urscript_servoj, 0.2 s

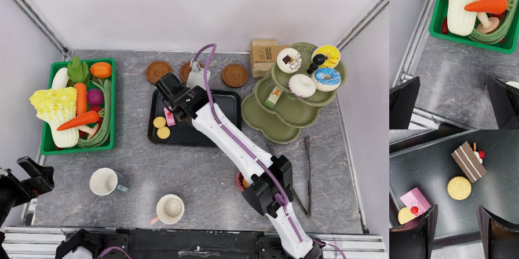R joints 42 142 135 -63 30 52, 441 13 94, 55 -15 -82, -27 -96 -1, 55. L joints 40 42 52 -49 15 13, 195 420 222, 73 28 -62, 35 -94 0, 92. Camera 150 2 766, 31 0 -95, 2 -100 0
servoj([0.7247, 2.4735, 2.3604, -1.0995, 0.5216, 0.9084]) # right
rq_move(103) # right
servoj([0.7052, 0.7405, 0.8999, -0.8585, 0.2652, 0.2200]) # left
rq_move(1) # left

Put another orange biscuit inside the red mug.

servoj([0.7199, 2.5261, 2.3383, -1.0570, 0.5429, 0.9780]) # right
rq_move(59) # right
